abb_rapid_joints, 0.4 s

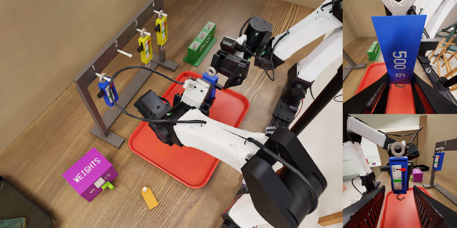R joints 15 78 17 67 -67 13, 226 -27 237, 14 99 5, 99 -13 -11, 56. L joints -15 86 53 -37 73 65, 231 20 212, -15 -95 -27, -99 13 7, 36. Camera 110 415 794, 26 -44 -86, -86 -51 0
T_ROB_R: MoveAbsJ [14.6,77.9,17.2,67.4,-67.3,13.0], vmax, fine, tool0;
T_ROB_R: g_MoveTo 56.1;
T_ROB_L: MoveAbsJ [-15.3,86.1,53.1,-36.8,72.6,65.0], vmax, fine, tool0;
T_ROB_L: g_MoveTo 36.3;

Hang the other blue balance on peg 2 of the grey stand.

T_ROB_R: MoveAbsJ [20.7,80.7,19.3,65.9,-59.8,10.1], vmax, fine, tool0;
T_ROB_R: g_MoveTo 57.3;
T_ROB_L: MoveAbsJ [-15.3,86.1,53.1,-36.9,72.6,65.0], vmax, fine, tool0;
T_ROB_L: g_MoveTo 25.2;
